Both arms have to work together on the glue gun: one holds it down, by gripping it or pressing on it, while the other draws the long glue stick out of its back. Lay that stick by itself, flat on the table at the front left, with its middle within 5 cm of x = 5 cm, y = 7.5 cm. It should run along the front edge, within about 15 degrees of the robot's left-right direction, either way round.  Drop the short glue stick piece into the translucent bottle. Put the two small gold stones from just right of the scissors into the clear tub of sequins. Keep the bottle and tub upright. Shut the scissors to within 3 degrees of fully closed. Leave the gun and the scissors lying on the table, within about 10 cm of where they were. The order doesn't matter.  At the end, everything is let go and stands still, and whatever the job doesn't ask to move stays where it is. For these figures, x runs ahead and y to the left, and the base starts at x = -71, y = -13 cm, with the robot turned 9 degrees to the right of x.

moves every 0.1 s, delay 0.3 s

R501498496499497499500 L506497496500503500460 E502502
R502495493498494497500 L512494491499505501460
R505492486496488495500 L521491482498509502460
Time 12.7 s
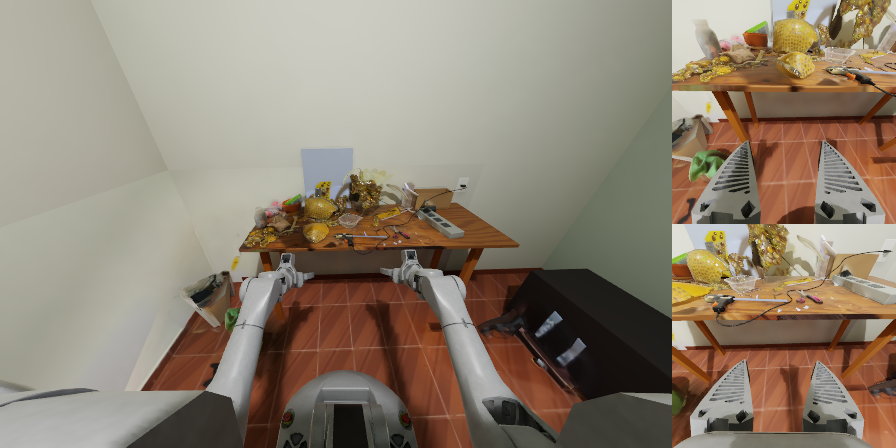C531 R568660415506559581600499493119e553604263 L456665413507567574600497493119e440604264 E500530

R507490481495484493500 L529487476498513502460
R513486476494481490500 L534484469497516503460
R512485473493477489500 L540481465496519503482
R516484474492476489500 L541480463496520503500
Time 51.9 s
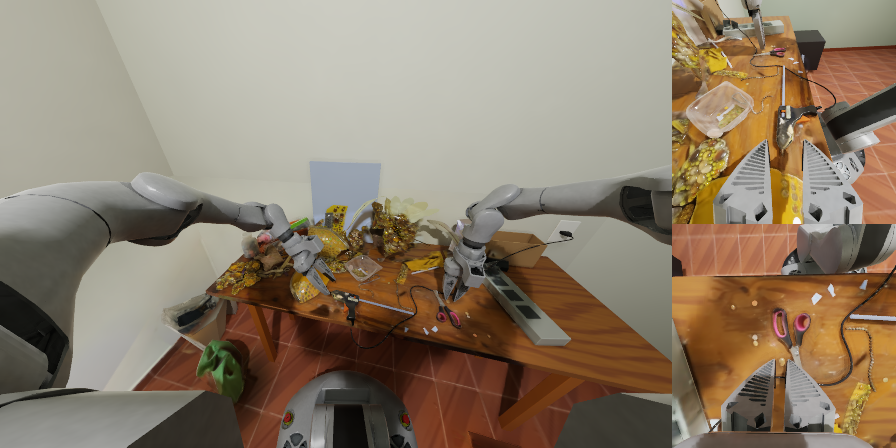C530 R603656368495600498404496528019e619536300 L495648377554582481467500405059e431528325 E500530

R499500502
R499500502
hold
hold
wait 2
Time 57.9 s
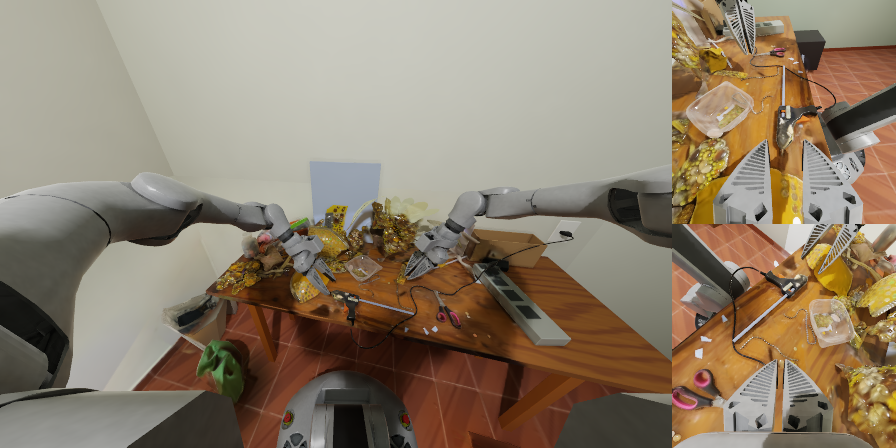C530 R564643386455589509470476592010e618537302 L495648377554582482467500405059e431528325 E500530

R468504510494526512500
R466502512494526511500
R464500513495525511500
R464500513495524511500
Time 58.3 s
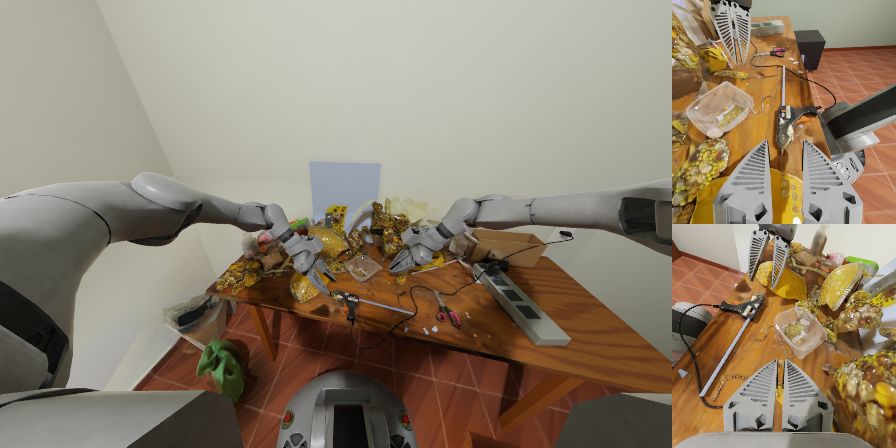C530 R549641394445580524510479597010e620540299 L495648377554582482467500405059e431528325 E500530

R464502512495523511500
R467509509496518508500
R471517507496514506500
R478526505497509504500e488525505
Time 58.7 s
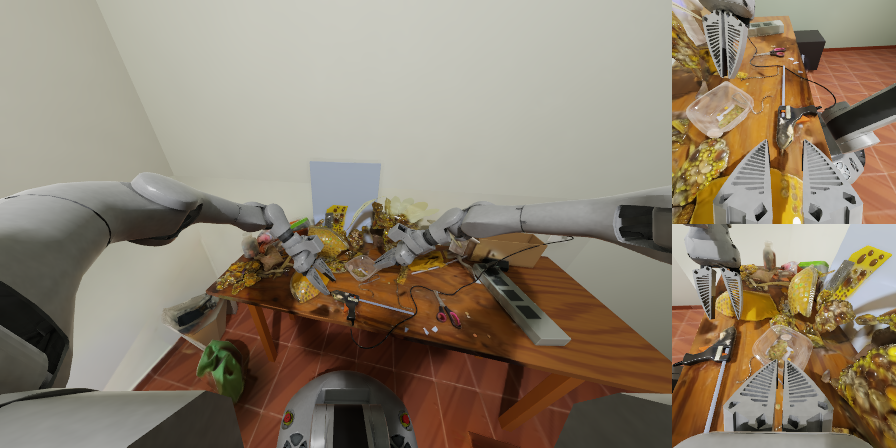C530 R535639402444573540548489587010e619544298 L495648377554582482467500405059e431528325 E500530

R486533504499504502500e487527504
R494536498
R495524500
R497512501
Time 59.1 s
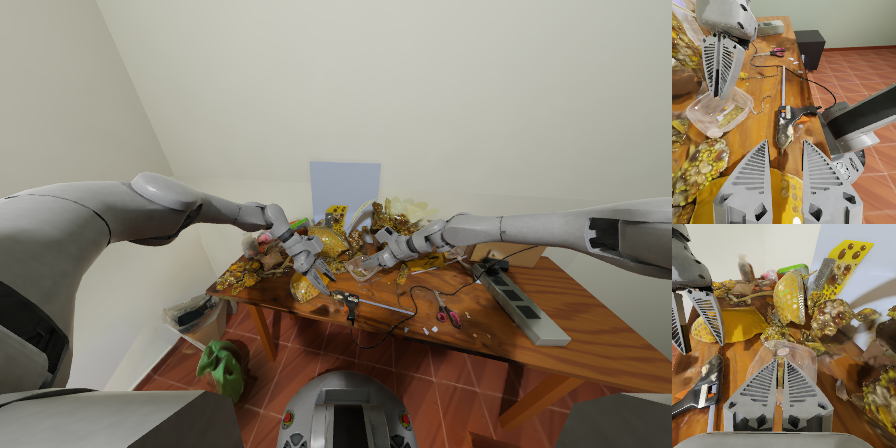C530 R525645407446569548563496577010e615550301 L495648377554582482467500405059e431528325 E500530

R499505500
hold
hold
hold
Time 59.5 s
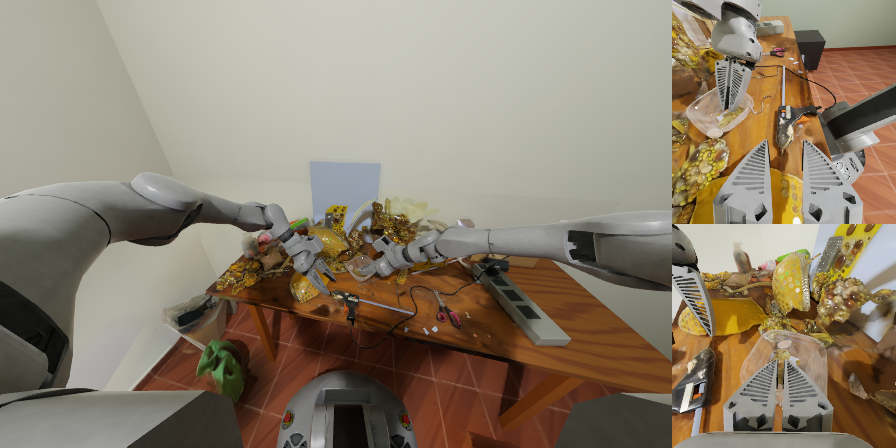C530 R523653407446569548564497577010e612555302 L495648377554582482467500405059e431528325 E500530

R499500499499500500510
R499500500499500500510
R500500500500500500507
hold
hold
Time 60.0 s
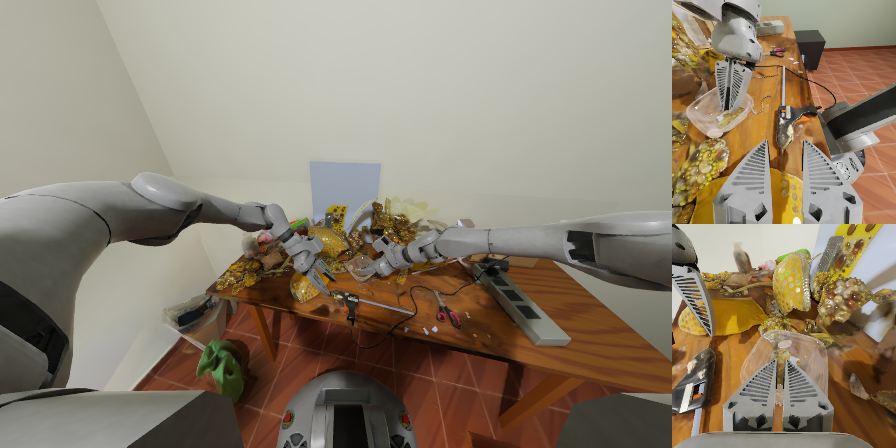C530 R523653407446569548564497577015e612555302 L495648377554582482467500405059e431528325 E500530

hold
hold
hold
hold
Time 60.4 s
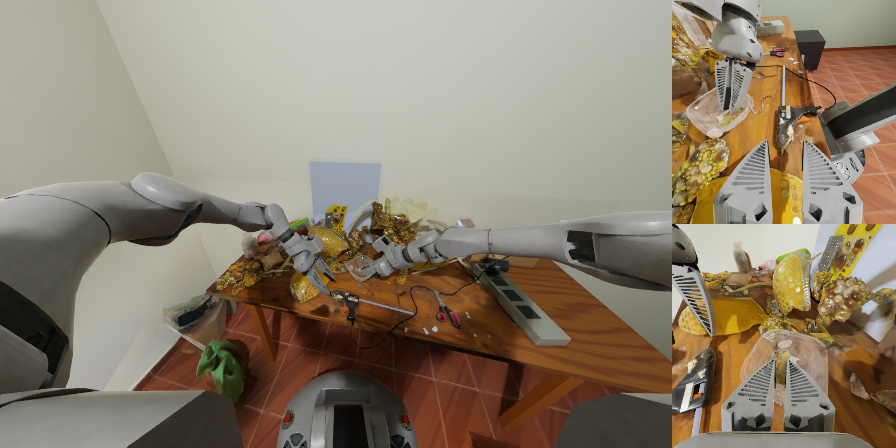C530 R523654407446569548564497577018e612555301 L495648377554582482467500405059e431528325 E500530

hold
R501492500
R502485499
R508472496500498499500
R514462494500497498500
R531470486501489494496
R546483479502480489500
R552494478503478488500
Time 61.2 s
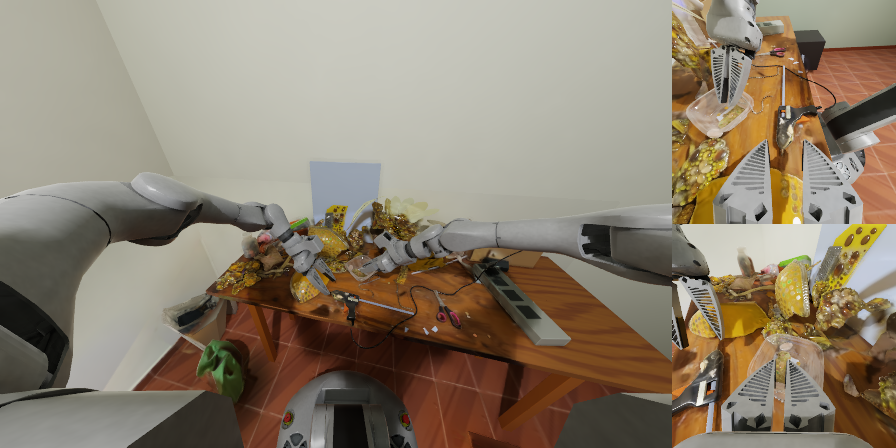C530 R525646405446570546563497578018e615551300 L495648377554582482467500405059e431528325 E500530

R550495481504477488500e511494488
R549499480503477488500e507497491
R547502479502477488500
R546502479502477488500
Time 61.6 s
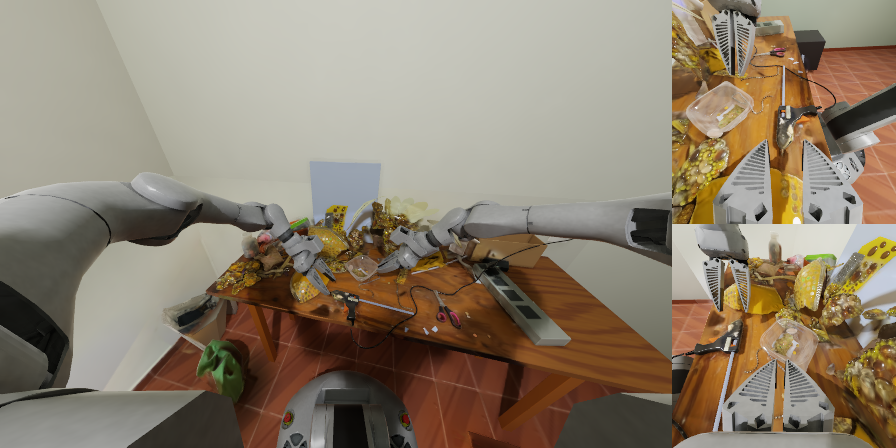C530 R542641395446577533537487592015e621544295 L495648377554582481467500405059e431528325 E500530

R545500480503477488500
R545501479503476487500
R545501479502476487500
R545500479502476488500
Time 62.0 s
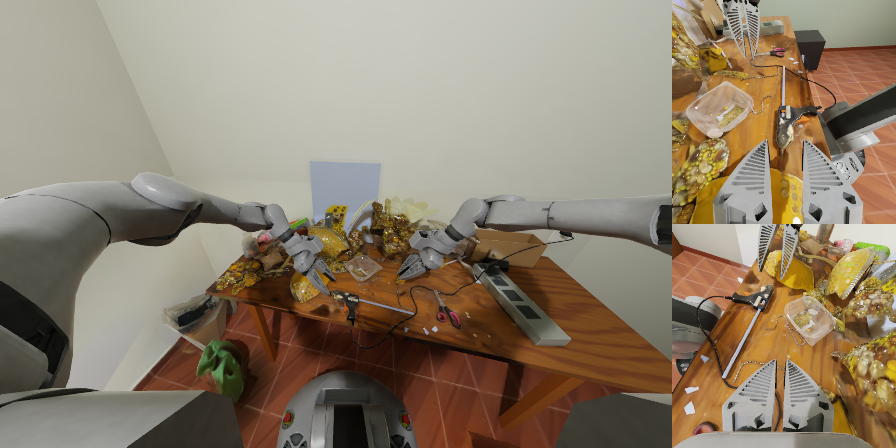C530 R561642385452586518500480598015e624542292 L495648377554582481467500405059e431528325 E500530

R546501479502476488500
R547502478502476487500
R548502477502476487500
R548501476502476488500
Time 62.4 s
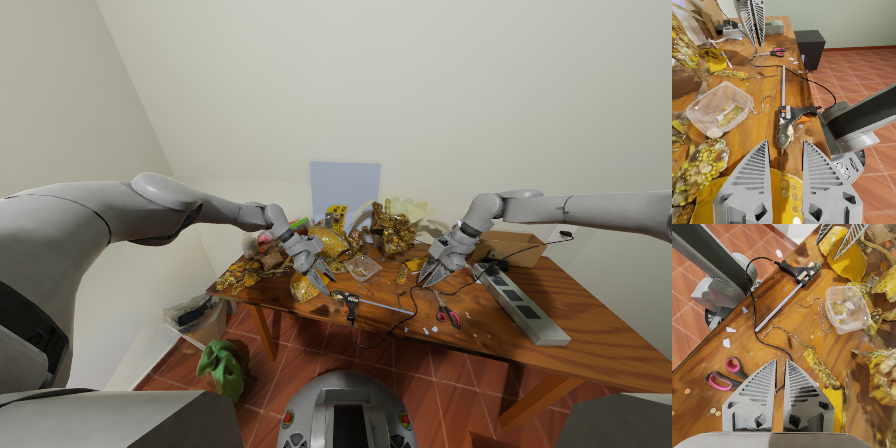C530 R577643376463593508467479592015e625540291 L495648377554582481467500405059e431528325 E500530

R548502476502477488500
R541505479501481490500
R532508482501484492500
R523518486501488494500
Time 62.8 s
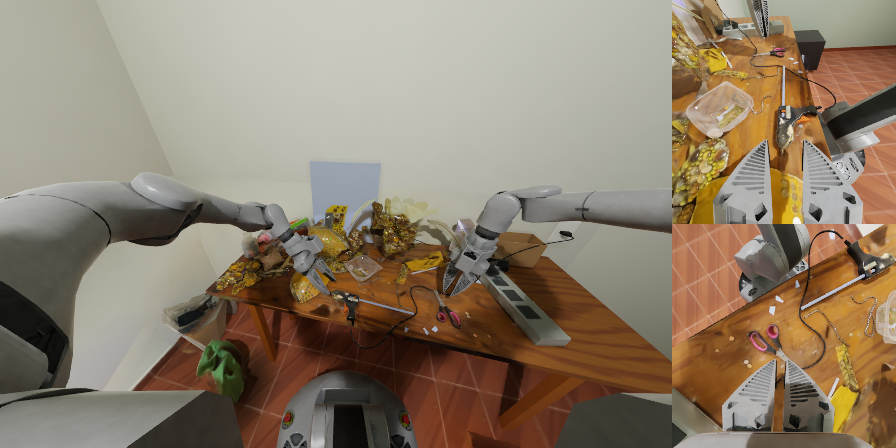C530 R600645365483598501431487571015e627538288 L495648377554582481467500405059e431528325 E500530

R515526489500492497500
R507527491499496498500
R504523494
R502513497
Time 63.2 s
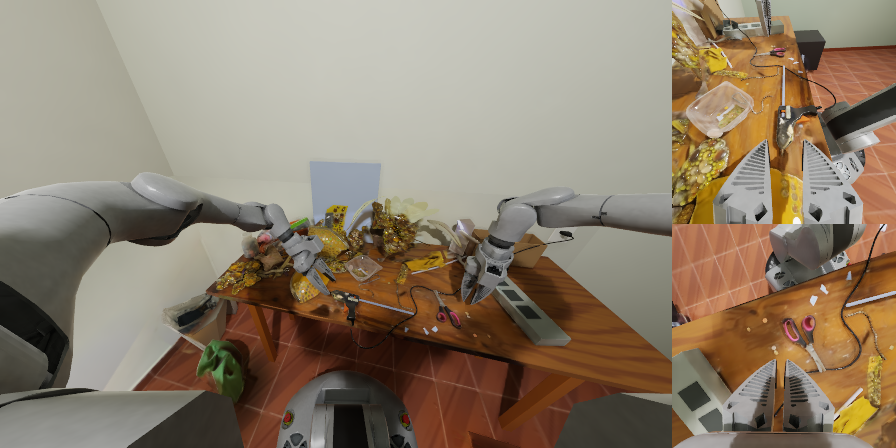C530 R613649360493600501417494555015e629538284 L495648377554582481467500405059e431528325 E500530

R503506498
R503503499
R502502499
R502502499
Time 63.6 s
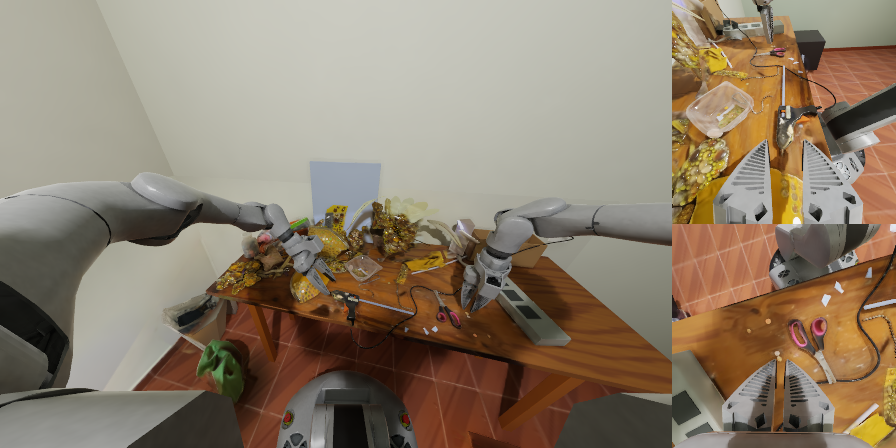C530 R613656358494600500415495553015e628540284 L495648377554582481467500405059e431528325 E500530

R502502499
R502502499
R502501499
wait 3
R501505499
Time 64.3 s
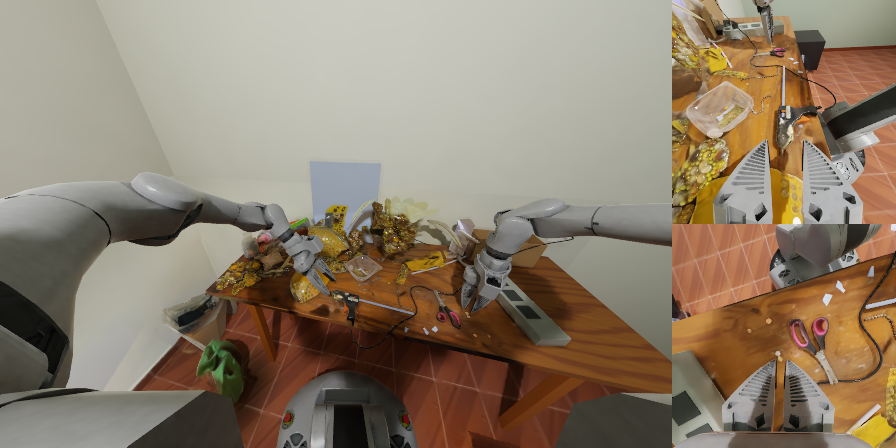C530 R614656358495600500416495553015e628540284 L495648377554582481467500405059e431528325 E500530

R502510498
R501510499
R500508500
R499505501
R499503500
R499502501
